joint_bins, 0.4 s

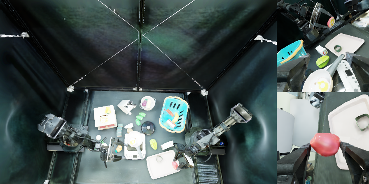R joints 37 -44 74 8 4 36, -170 -256 143, -52 64 -57, 80 12 -59, 54. L joints -23 0 63 -17 -60 38, -101 71 182, -14 -99 -6, -86 15 -49, 68. Camera -204 12 1250, 45 -1 -89, 2 -100 2

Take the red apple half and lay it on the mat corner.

119 166 114 167 79 72 149 119 151 116 123 107 154 254
